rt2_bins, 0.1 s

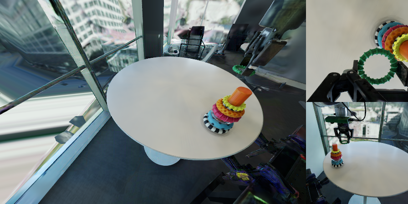R 465 46 222, 0 3 -100, -57 82 2, 63. Camera 346 470 378, 60 -34 -72, -48 -88 1

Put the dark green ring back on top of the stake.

0 120 140 126 128 127 128 186
